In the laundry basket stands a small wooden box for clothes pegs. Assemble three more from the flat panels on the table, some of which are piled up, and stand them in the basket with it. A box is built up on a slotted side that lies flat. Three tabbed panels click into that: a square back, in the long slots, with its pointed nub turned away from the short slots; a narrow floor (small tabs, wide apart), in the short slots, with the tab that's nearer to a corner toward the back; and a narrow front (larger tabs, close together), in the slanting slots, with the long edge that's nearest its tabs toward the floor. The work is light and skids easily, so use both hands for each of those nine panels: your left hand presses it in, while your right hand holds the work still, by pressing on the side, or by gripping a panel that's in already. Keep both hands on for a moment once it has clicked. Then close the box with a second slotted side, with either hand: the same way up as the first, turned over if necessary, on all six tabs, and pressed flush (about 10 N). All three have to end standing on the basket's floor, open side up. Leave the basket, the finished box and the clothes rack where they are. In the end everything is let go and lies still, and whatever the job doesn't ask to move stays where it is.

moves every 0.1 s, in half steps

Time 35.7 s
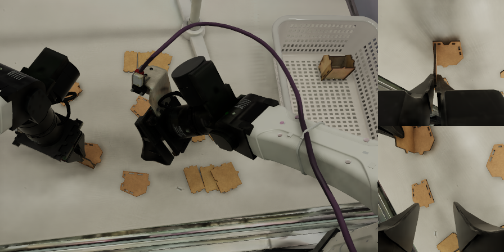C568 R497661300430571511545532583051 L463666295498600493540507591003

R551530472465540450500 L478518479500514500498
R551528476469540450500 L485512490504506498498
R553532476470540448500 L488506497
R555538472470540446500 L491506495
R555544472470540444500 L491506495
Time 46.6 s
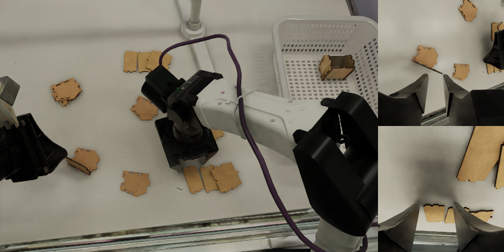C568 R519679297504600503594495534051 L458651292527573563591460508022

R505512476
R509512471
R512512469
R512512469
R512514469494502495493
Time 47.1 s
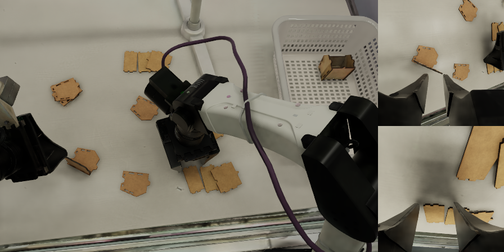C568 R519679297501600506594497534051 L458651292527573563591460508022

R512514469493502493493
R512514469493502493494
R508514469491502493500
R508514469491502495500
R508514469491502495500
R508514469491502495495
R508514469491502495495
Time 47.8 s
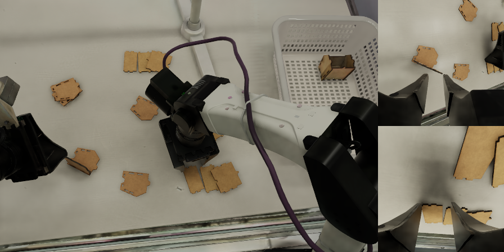C568 R520679297502600507594496534044 L458651292527573563591460508022

R508514469491502495493
R504514468491500495500
R504514468490502497494
R504514468490500497500
R504514468490500497493 L505494507503492494523
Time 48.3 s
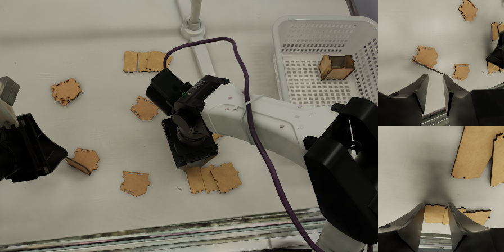C568 R520679297503600507594495533035 L458651292527573563591460508022

R501514470490500497495 L511490513503482488523
R501514472490500497487 L526486517507472477516
R501514472490500497490 L540482519512466467500
R501514472490500497491 L559484515515464459500
R501514472490500497491 L565488509515462453500
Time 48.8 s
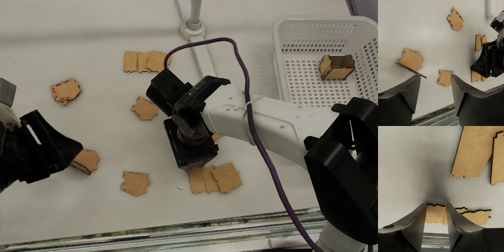C568 R521679296503600507594495533030 L464648293528566569583447517044

R503510470491500495491 L570488508514462449500
R508504467489500495490 L569484512514460445500
R508488463487502492490 L567482514512460443500
R511472459483506492490 L567478514513460441500
R504454468483514494490 L569478514513462439500
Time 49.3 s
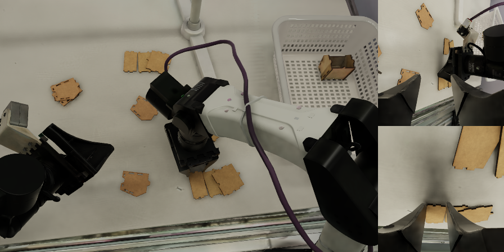C568 R522679293506600501594494533030 L480645292535553577561424525044

R491438487486524500490 L569478510511464439500
R477430509487536505490 L568476508511466437500
R471428523487546507490 L568470508511468435500
R473432529486554502490 L566476503511470435500
R479440528480558500490 L564482499509472439500
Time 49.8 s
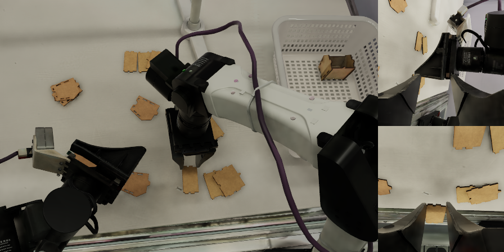C568 R517668295502600493599499513030 L495645291538540583532410529044

R479448524476558495490 L555492494506478450500
R482450520474560495490 L545496493504482460500
R482448520474556495490 L525492497505486470500
R482450518478552496490 L512494499504490480500
R486456515480544496490 L504494500503494488500
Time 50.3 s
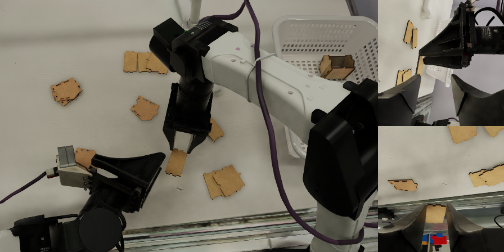C568 R512661300498598482598498481030 L503647290538534586516406530044

R489466513485536494490 L498496498503496492500
R493472511487528494490 L498502496
R492476513490522497490 L496506496
R494476513492520497490 L496508496
R495478511494516499490 L495508493
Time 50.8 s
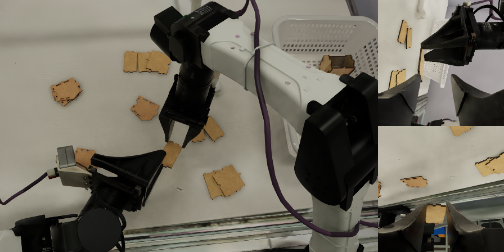C568 R510657302497597476595495468030 L503645290538531587512405529044

R494478515496514500490 L495510493
R494482517498512500490 L494510495
R496486516498508500490 L494510497
R499488510498506500490 L494510499
R501488506 L496506498
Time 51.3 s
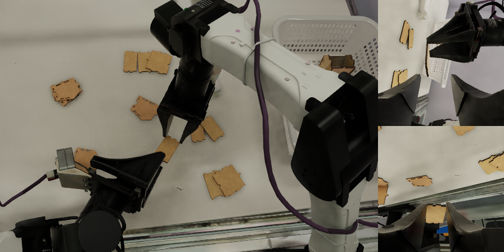C568 R509656304496597476594495465030 L503646290538531587513405529044

R501488506
R501488506
R501488508
R501490506
R502494502
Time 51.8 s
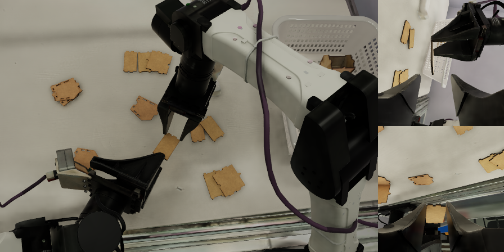C568 R509655305495597476593496463030 L503646289538531587513405529044

hold
hold
hold
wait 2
L502502498498504502500
L507506495496508502500
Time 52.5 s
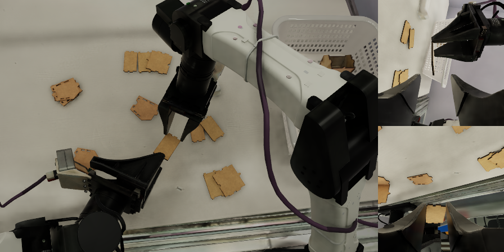C568 R509655304496597475593495463030 L503646289538532587513405529044

L510502501494512499500
L511496507492514495500
L512496519494512495500
L513494528496510496500
L514494520498508498500
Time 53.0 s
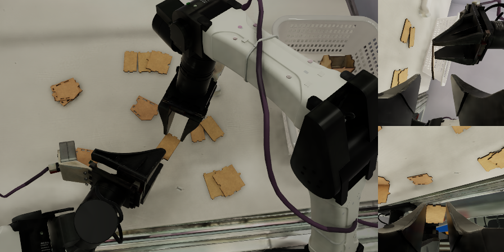C568 R509655304496597475593495463030 L503647292541534584512406532044

L518496518500508498500
L520494516502506498500
L520494520
L518488518
L518480516504502496500
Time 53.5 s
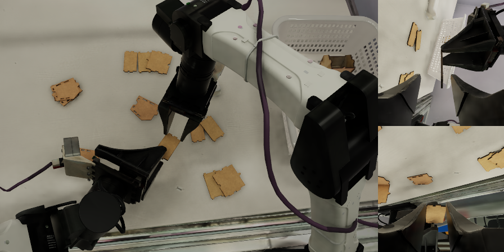C568 R509655304496597475593495463030 L503651294541537583515407534044

L517476514505502494500
L517476512505502494474
L517476512505502494474
L517476512505502494477
L517478512505502494495
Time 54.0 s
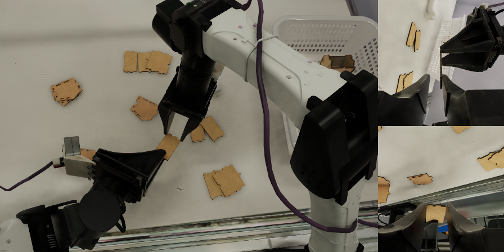C568 R509655304496597475593495463030 L504650294541536584514407533016

L517482512505502494492
L515488510502502496494
L511490507502502496494
L509494505
L509496505
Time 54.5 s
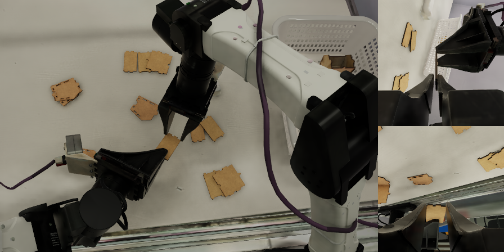C568 R509655304496597475593495463030 L505649295542534584512406532005

L508498505
L508498505500504502495
L508498503500504502495
L508498503
L508498503
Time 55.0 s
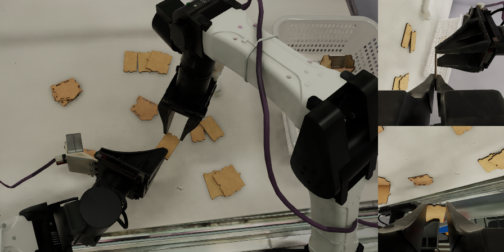C568 R509655305495597476593495463030 L505649296542534584513406532002

L506498503
L506498501
L504498498
L504498498
L504498498
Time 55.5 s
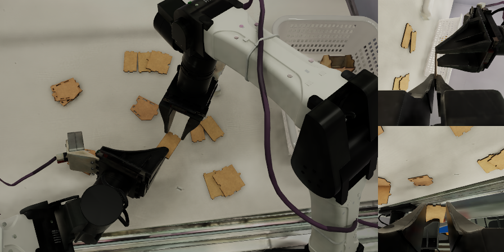C568 R510655305495597476593495463030 L505649296542535584514406532002

hold
hold
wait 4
R498500498498500500518
R498500498498500500518
R498500498498500500516
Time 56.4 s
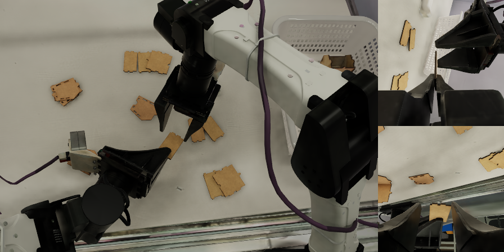C568 R509654305494597475593496462046 L506649296544535583513406532002

L494500501
R504504500 L492502501
R504504500 L492502501
R504504500 L492502501
R508498501 L494502501
R512492501498498496500 L494502501
R508482515504494502500 L490516497495498508499
R503474530509490509500 L487528492491500511499
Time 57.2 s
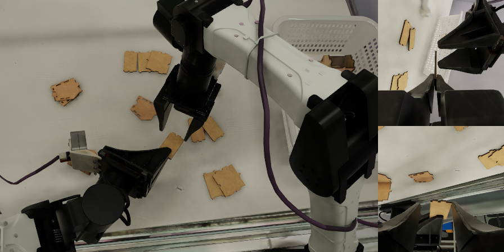C568 R509653305494597475593496463047 L506649296543536583514407533003

R492476535518482520500 L473544487478504520499
R482482532525476527500 L464550482467506524499
R478494520528470533500 L452540481455508525499
R473496511534466538500 L443528484445508524499
R470488503537464542500 L441516487441506524499
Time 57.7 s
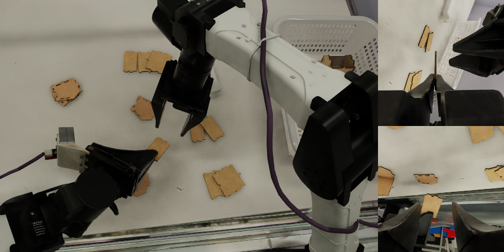C568 R507654307487597480596507474047 L500652295541551576521414546003

R461476504545462545500 L440514483437506523499
R454472501549460548500 L436524477433506525499
R450476500549458546500 L433528472431506526499
R449480502549458546460 L431524470431502526499
R449482506551460544460 L433516468433502525499
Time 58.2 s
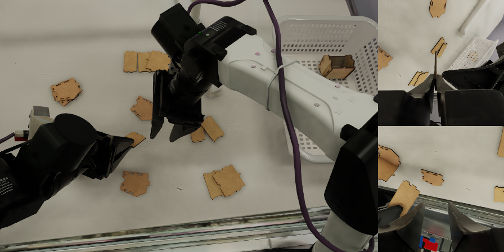C568 R503654303471595493596529498036 L489649300533575557525435571003

R451482507553460544465 L433514468435502525499
R449476506556462542494 L431518468435500527499
R447470508557462545500 L429516468435498527499
R445468510559462545500 L431510466435496527499
R447470510562464543500 L431506468435494527499
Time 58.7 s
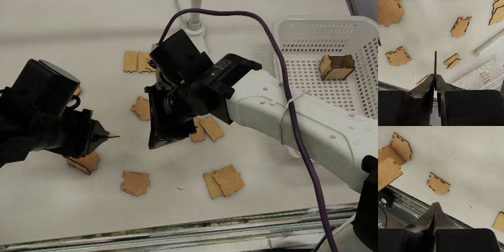C568 R497657300453588507586543529000 L476648303517594529524467591003

R447468510562464541500 L429504468437494527499
R445466510564466541500 L434504475441492526499
R444462512566468542500 L438502479445490522499
R446460512570470542500 L453512489458492517499
R448458516572472540500 L464524496468494513499
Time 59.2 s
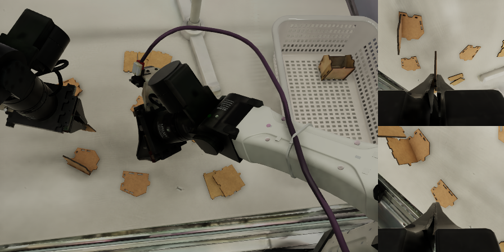C568 R492659296439578515571546553000 L467648307505600507518492598003

R448454518572474540500 L477546489477498507499
R445450520574476541500 L485562488483500504499
R448448518574480541500 L490568479486502502499
R448446516576480541500 L491574473486502502499
R450442517578482541500 L493558473486502502499
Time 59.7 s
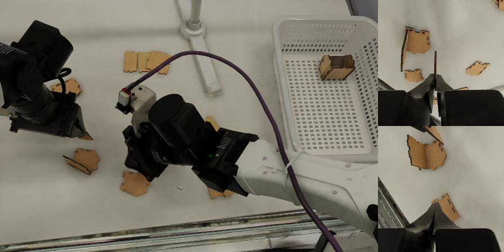C568 R485662292425562524552533579000 L464658306501600499516501599003

R450436518578484541500 L495542477488502503499
R452434517578486541500 L494526481490502501499
R452436515576488541500 L494518481490502501499
R454452513566492538500 L494516479488502501499
R456470511557494531500 L495514477488502503499
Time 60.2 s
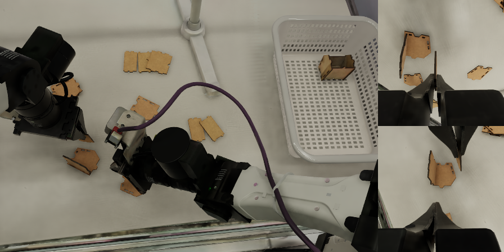C568 R478661290414541530538511592000 L464661306501600499516501599003

R458492519541498525500 L495514477488502503499
R457500523532500520500 L495514477488502501499
R458500532524502519500 L494512479490502501499
R458492534520504518500 L494510481490502501499
R454474535518504522500 L495504487494502501499
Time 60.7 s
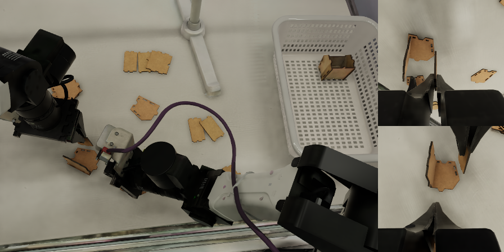C568 R474672290414540531535503594000 L464662305500600496516504599003

R458456534517504524500 L497502490
R462456530518504522500 L499500492
R469460527516504520500 L498500496
R471466527516504518500
R473468525514504518500
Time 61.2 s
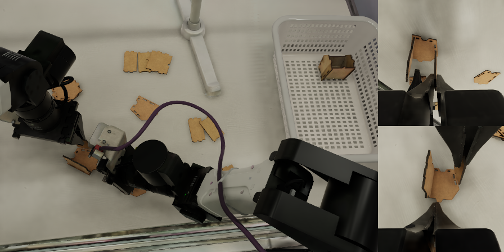C568 R470674292413538531535503594000 L463663304500600494517506598003

R473468525514504518500
R473466525514504518500
R473466525514504516500
R477462524514504516500
R481458522514504516500
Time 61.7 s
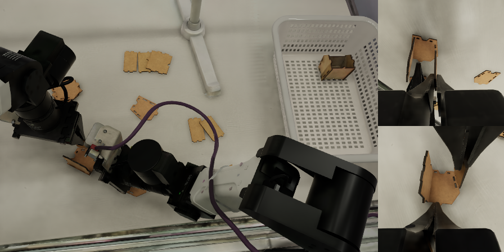C568 R468676293413538531535503594000 L463663304500600494517506598003

R486458521514504516500
R486458519512504515500
R486458519512504515500
R486458519512506515500
R486460519512504515500
R488464515510504515500
R489470509509502511500
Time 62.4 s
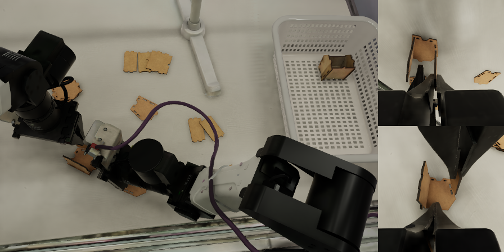C568 R466673295412533534536500593000 L463663304500600494517506598003

R493480505505502507500
R498490502
R500496500
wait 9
R498498500 L500500502
R496498500500500502500 L500502502502498502499
R494506501 L500508504502500504499
R492514503 L502514504503500506498
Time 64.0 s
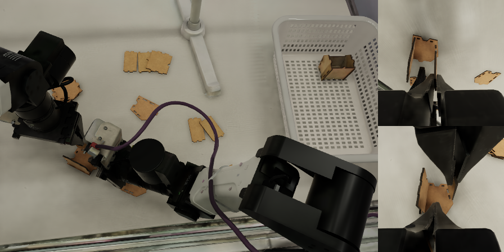C568 R465671296411530536537499593000 L463663304500600494517506598003

R491524505 L502518502501500506499
R494534503 L502522502501500508499
R498540502 L504518502501500506499
R502542500 L504516504501500506499
R502534500 L502516504501500506499
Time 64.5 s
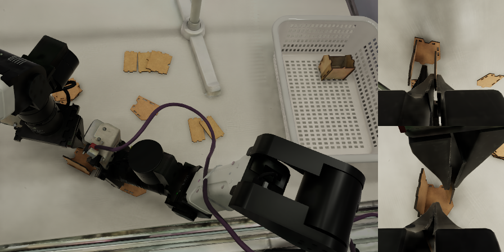C568 R464673297411529536537499593000 L463665303498600493518507598003

R502532498496500498500 L502514504
R504534498497500494500 L502514504
R508540497495500491500 L502512504
R511544495495500489500 L501510506
R511546495493500489500 L501510506
R513550495493500489500 L502510504
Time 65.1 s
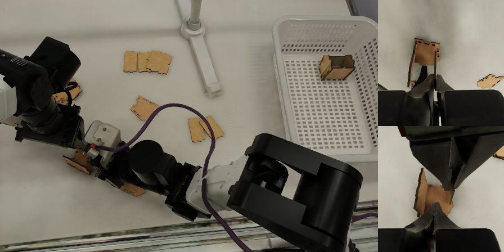C568 R464673297411529536537499593000 L463666303497600494518507598003

R515552494493500487500 L502508504
R513550495493500489500 L502504504
R513548495493500489500
R513546495493500489500
R513546495493500489500
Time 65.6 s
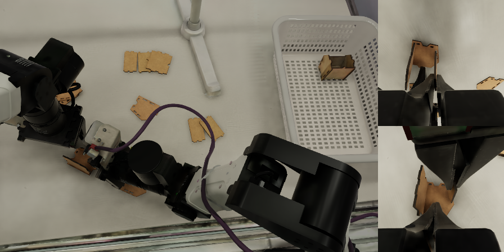C568 R465674296411530536537499593000 L463667304495600494517507598003

R513544495495500489500
R512542497495500491500
R510538497495500491500
R508526497497500494500
R510526497497502494500
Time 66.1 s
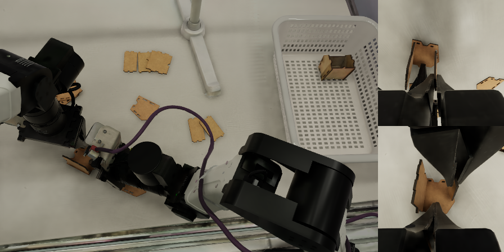C568 R465676296412531536537499593000 L463667304495600494517507598003

R510526497497502494500
R510524497497502492500
R511524495495500491500
R511524495495500491500
R511524495495500491500
R511524495495500491500
R511522495495500491500
R511520495495500491500
R510520497495500491500
R510520497497500494500
R510520497497500494500
R510520497497500494500
R510520497497500494500
R510520497497502494500
R510520497497502494500
R510520497497500494500
R508520497497500494500
R508520497497500494500 L500500502
R510520497497500494500 L500502504
R510520497497500494500 L500504504
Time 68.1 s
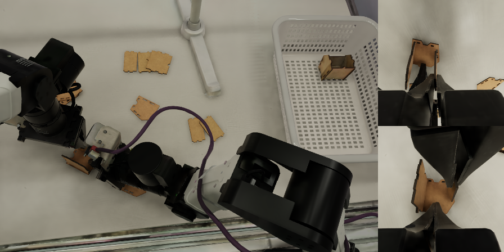C568 R465676296411530536537499593000 L463667304495600494517507598003

R510520497497500494500 L500506504
R510520497497500494500 L498508504
R510520497497500494500 L498510502
R510520497497502494500 L496508500
R510520497497502494500 L496508500
R510520497497500494500 L496510500
R509520495497500494500 L494510499
R510520497497500494500 L491516495496500502499
R510520497497500494500 L487520492495500506499
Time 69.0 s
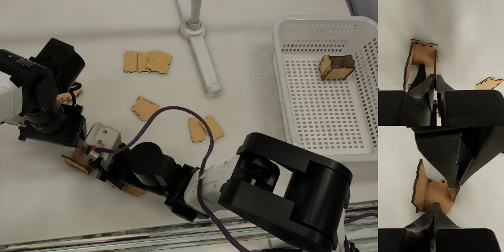C568 R465676296411530536537499593000 L463667304495600494517506598003

R510520497497500494500 L485526488493502507498
R510520497497500494500 L484532484491502507498
R510520497497500494500 L482542482491500509498
R510520497497500494500 L480552480489500511499
R510520497497502494500 L475562473487500513498
